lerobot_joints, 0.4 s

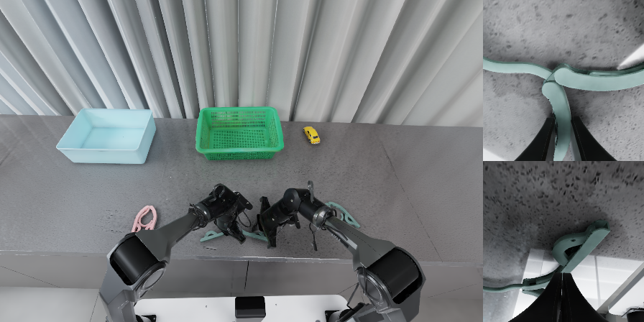R joints 29 97 -65 30 55 99, 263 -50 39, -1 45 -89, -100 -8 -4, 0. L joints -45 110 -82 0 68 4, 272 47 14, 0 2 -100, -73 -68 -1, 11. Camera -47 16 788, 63 -3 -78, -2 -100 2
{"right_j1.pos": 28.9, "right_j2.pos": 97.3, "right_j3.pos": -64.8, "right_j4.pos": 30.1, "right_j5.pos": 55.0, "right_j6.pos": 98.6, "right_grip.pos": 0, "left_j1.pos": -44.8, "left_j2.pos": 110.2, "left_j3.pos": -82.3, "left_j4.pos": -0.1, "left_j5.pos": 68.4, "left_j6.pos": 4.4, "left_grip.pos": 11}

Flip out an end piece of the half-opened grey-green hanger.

{"right_j1.pos": 29.9, "right_j2.pos": 97.5, "right_j3.pos": -63.3, "right_j4.pos": 30.6, "right_j5.pos": 52.2, "right_j6.pos": 98.6, "right_grip.pos": 0, "left_j1.pos": -44.8, "left_j2.pos": 110.2, "left_j3.pos": -82.3, "left_j4.pos": -0.1, "left_j5.pos": 68.4, "left_j6.pos": 4.4, "left_grip.pos": 0}
